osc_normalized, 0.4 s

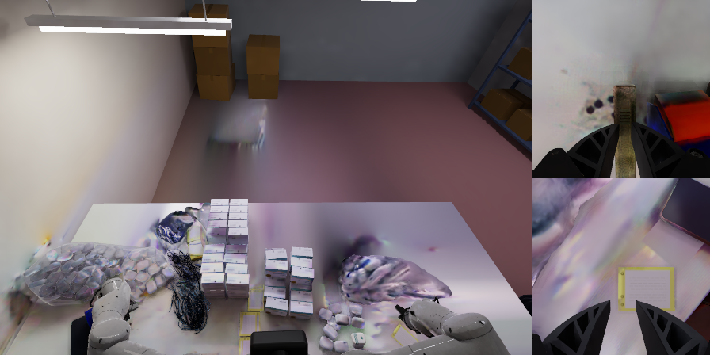R 236 -593 121, 17 -20 -96, -76 -65 0, 25. L 290 660 34, -14 22 -97, -52 81 26, 19. Camera -68 49 1320, 70 -4 -71, -3 -100 3

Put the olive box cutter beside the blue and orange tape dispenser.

[0.000, 0.000, 0.000, 0.000, 0.000, 0.000, 0.46, 0.002, -0.005, -0.067, 0.007, 0.006, 0.001, 0.23]
